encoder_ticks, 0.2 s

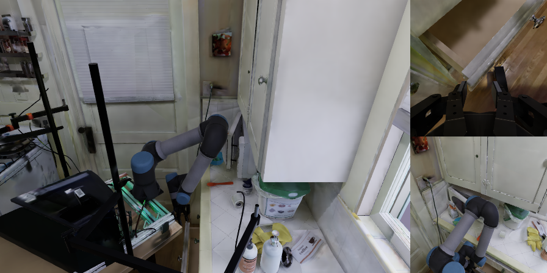R joints -230 -27 142 -44 113 220, 151 -125 -234, -11 -48 -87, -99 9 8, 36. Camera -518 -1015 969, 61 63 -48, 72 -69 0
-572,1740,3665,1544,3335,4547,36

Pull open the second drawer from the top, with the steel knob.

-585,1740,3665,1609,3335,4559,36
